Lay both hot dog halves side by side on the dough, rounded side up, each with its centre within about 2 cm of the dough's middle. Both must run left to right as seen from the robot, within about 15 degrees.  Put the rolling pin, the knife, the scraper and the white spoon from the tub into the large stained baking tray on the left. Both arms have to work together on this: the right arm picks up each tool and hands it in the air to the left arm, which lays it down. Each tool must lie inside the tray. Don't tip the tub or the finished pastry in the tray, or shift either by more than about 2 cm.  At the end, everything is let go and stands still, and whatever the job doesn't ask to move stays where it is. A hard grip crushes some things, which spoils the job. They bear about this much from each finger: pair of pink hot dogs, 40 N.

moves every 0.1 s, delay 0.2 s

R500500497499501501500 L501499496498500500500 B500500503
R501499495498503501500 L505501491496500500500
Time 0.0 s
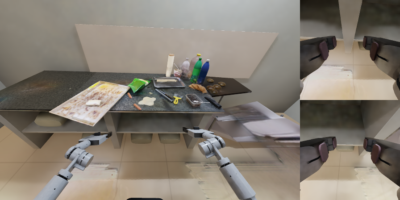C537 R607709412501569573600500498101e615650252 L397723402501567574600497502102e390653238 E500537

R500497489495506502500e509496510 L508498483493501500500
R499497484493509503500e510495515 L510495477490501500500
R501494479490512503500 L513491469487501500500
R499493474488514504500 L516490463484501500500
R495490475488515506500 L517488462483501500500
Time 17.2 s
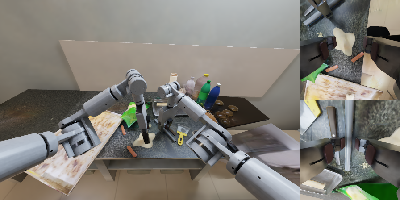C537 R539687391497600504416500445046e576593314 L502659359517599501501500400102e423589319 E500537

R499503499
Re504503500
Re504502500
hold
hold
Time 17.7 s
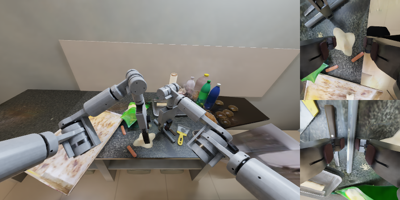C537 R538688391497600504416500445047e577594314 L502659359517599501501500400102e423589319 E500537

hold
R500500499500500500461
R500500500500500500461
R500499500500500500487
hold
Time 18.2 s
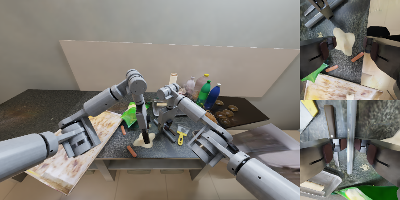C537 R538689390497600504416500446007e577594314 L502659359517599501501500400102e423589319 E500537

R500500500500500500507
hold
hold
hold
hold
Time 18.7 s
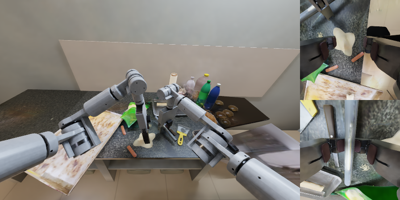C537 R538689390497600504416500445004e577594314 L502659359517599501501500400102e423589319 E500537

R500501500
R500503500
R500503500
R500503500e508501501
R500503500e508501502
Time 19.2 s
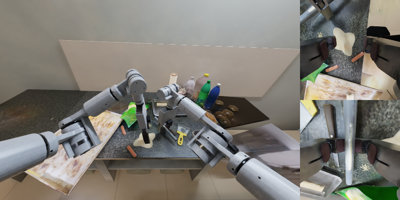C537 R538690390497600504416500446004e577594314 L502659359517599501501500400102e423589319 E500537

R503503502
R501503500
Re505503500
hold
hold
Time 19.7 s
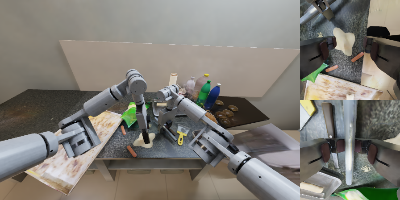C537 R538691390497600504416500445004e579594314 L502659359517599501501500400102e423589319 E500537

hold
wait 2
R500494500 L499498501500500498500
R500489501 L499498500500500497500
R499483499 L497498500500500494500
R498478498e508494504 L497497500500500491500e464511504
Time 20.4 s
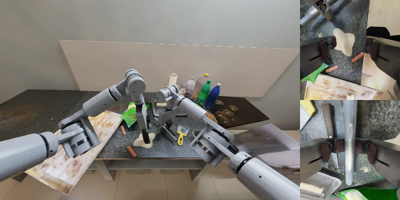C537 R538690390498600504416500445004e580593315 L502658359519598501501501400102e419591319 E500537

R496480494500495500500e509497503 L494496501500500487500e451517502
R497483491501489500500 L490495502500500485500
R491487480500480500500 L490496501500500484500
R487491472499473499500 L492495500500500483500
R482492466499470498500 L491495500500500483500
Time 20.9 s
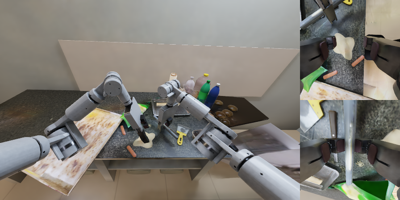C537 R534686384497600504426500432004e580599315 L498662358542591501500501400102e399608315 E500537

R481492464500468498500 L491496500499499483500
R482493464500468499500 L492496500499499483500
R482493464499468499500 L492496500500500484500
R485493469499473499500 L492497500500500487500
R488494475500478499500 L494498500499499489500
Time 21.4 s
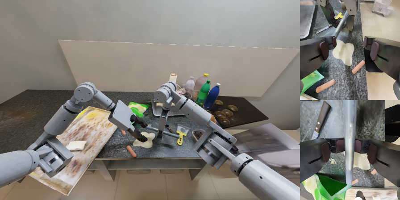C537 R525682366498600501477501403004e581604313 L495659358568573500500501400102e383624304 E500537

R492496484500485499500 L496498500499499493500
R494498490500492500500 L497500500500500496500
R497499495500496500500
hold
hold
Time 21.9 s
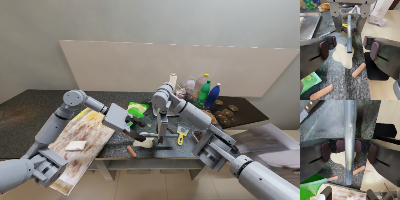C537 R521681358499600501500501400004e580605312 L493658358577564500500501400102e377631297 E500537

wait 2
L504502499500500499460
L509504499500500499460
L519512499499500497500
L527517499499500495487
L530520498499500495493
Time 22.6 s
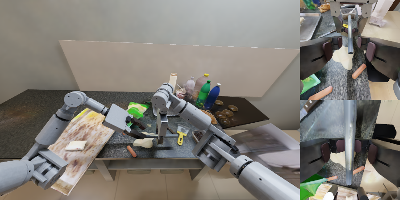C537 R521681358499600501501501400004e580605312 L497660358578562501500501400058e379633295 E500537

L530520498499500496517
L526517498
L521515498500500499506
L516511499
L512508499
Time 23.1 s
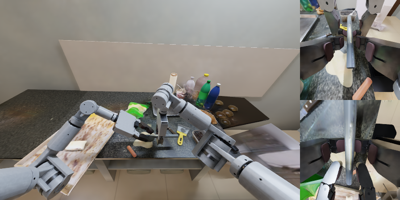C537 R521681358499600501501501400004e580605312 L510669358582558500500500400049e386638292 E500537

L506503499500500500507
hold
hold
hold
hold
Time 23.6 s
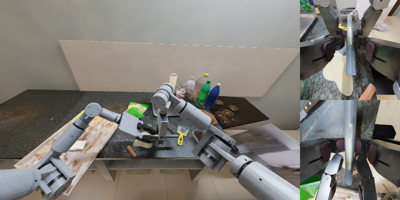C537 R522681358500600500500500400004e580605312 L513671358582558500501500400050e388639291 E500537

hold
L500501500500500500460
L500503500500500500460
L500502500500500500488
hold
L500500500500500500506
hold
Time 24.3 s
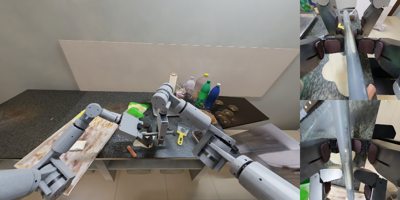C537 R522681358500600500501500400004e580605312 L513672358582558500501500400004e388639290 E500537

L500499500500500500505
L500499500500500500506
L500500500500500500506
L500500500500500500506
L500499500500500500506
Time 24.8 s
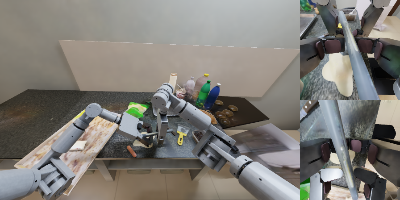C537 R522681358500600500501500400004e580605312 L513672358582558500501500400003e388639290 E500537

L500499500500500500506
R500499500500500500540 L500500500500500500506
R500499500500500500540 L500500500500500500506
R500500500500500500540 L500499500500500500506
R500500500500500500540 L500499500500500500506
R500499500500500500540 L500499500500500500506
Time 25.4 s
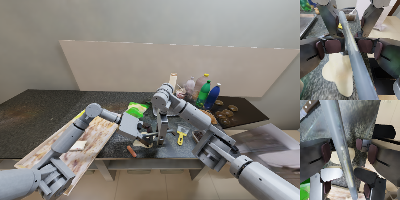C537 R522681358500600500501500400058e580605312 L513672358582558500500500400003e388639290 E500537

R501499500500500500523 L500500500500500500506
R501500500500500500508 L500500500500500500506
L500499500500500500506
L500499500500500500506
L500500500500500500506
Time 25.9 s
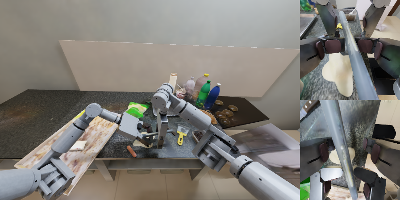C537 R522681358500600501501501400099e581606312 L513672358582558500500500400003e388639290 E500537

L500500500500500500506
R502499501 L500499500500500500506
R505498501500501500500 L500499500500500500506
R512497502500503500500 L500499500500500500506
R517497503500504501500 L500500500500500500506
R523496505500505501500 L494499500500499500506
R528495505500506501500 L489498500500499500506
R530494506500507501500 L476497500500499500506
R531494507500507501500 L464495501500498500506
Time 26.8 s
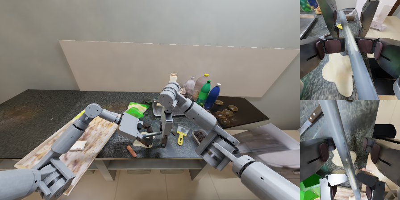C537 R531679359498600501494501400099e588607312 L512672357582558501501501400003e386639289 E500537

R530494509500507501500 L454495501500496500506
R529495510500508501500 L449494500500496500506
R525496511501514503500e512512494 L447495500499496501506
R521497511503521504500e510518491 L446495502500496501506
R518499511503524505500 L443496503500496500506
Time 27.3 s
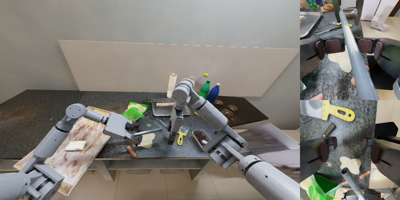C537 R546676365496600502477501403099e598610312 L489669357582558505506500400003e373640283 E500537

R519499513503524505500 L439497502500496500506
R521498514503525505500 L436497503500495501506
R520499514503525505500 L435498504500495501506
R517499513503521504500e501513491 L435498504500495501506
R515499512502519503500e498511492 L435498504500495500506
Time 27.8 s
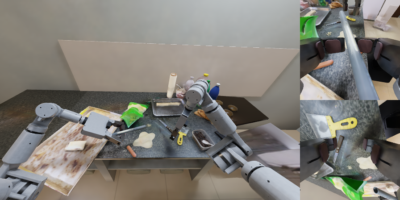C537 R556675371490599511435502424099e603618308 L458667358581558511514500401003e357638275 E500537

R510500508501515503500 L436499508500495500506
R509499507501511503500 L436500513499495501506
R506499504501508502500 L440501520499493501506
R504500503501505501500 L445500527500490501506
L451502533500489501506
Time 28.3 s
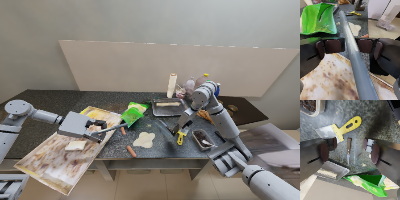C537 R562675376489598517418500443100e604622305 L425668363579559518523499403003e345633269 E500537

L454503538500489500506
L455504539500489500506
L455504540500489501506
L456504540500490501506
L457503540500490500506
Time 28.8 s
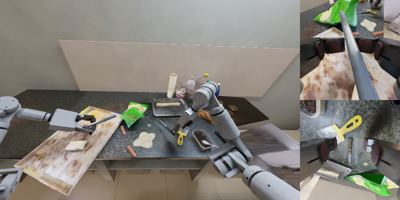C537 R562675376489598517417500444100e604622305 L401670382573560533542499409003e341628272 E500537

L460508537500490500506
L463513533500490501506
L475521522500493501506
L487527513500497500506
L495530505499499499506
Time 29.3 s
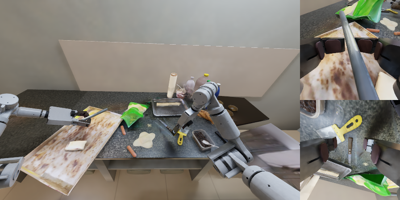C537 R562675376489598517417500444100e604622305 L380676400565561546557501418003e340623277 E500537

L499530501500500500506
L500523500500500500506
L501515499500500500506
Re495501499 L501510500500500500506
Re495500500 L501508500500500500506
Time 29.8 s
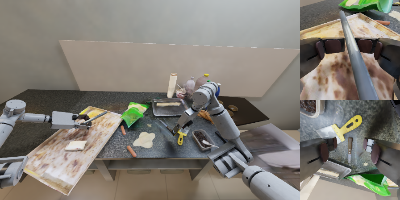C537 R562675376489598517417500444100e604623305 L378688402565560546558500418003e342624278 E500537

R498499499 L500504500500500500506
L500501500500500500506
L500500500500500500506
L500500500500500500506
L500500500500500500506
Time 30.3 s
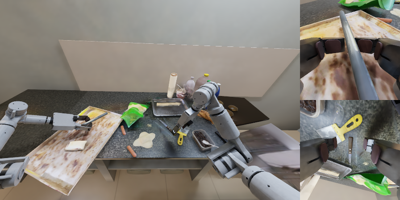C537 R563675377488598518417500445100e603623304 L379691402565560546558500418003e342625278 E500537

L500499500500500500506
L500499500500500500506
R497503503500500500460 L500500500500500500540
R495505507500500500460 L500500500500500500540
R490513513 L499495499500500500540
R485519518500500500483 L499490499500500500540
R488524513500500499483 L497479498500500500540
R493525508500500499512 L495469497500500500526
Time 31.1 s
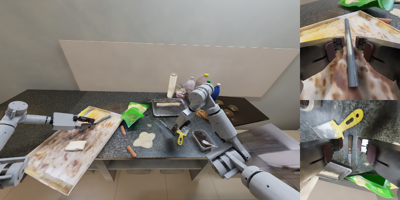C537 R559681381488598517416500445026e602623304 L379689402565560546557501418077e341624278 E500537

R497525503 L493462497500500500510
R499524500 L493459496
R500518499 L493461497
R500512499 L493465498
R501509499 L495475498
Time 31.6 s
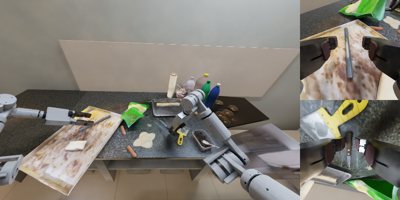C537 R556692384489598518417500445044e601626302 L376672399565561545557500418099e338621278 E500537

R501508499 L497484499
R501504500 L499493500
R500503500 L500497501
R500502500 L500499500
hold
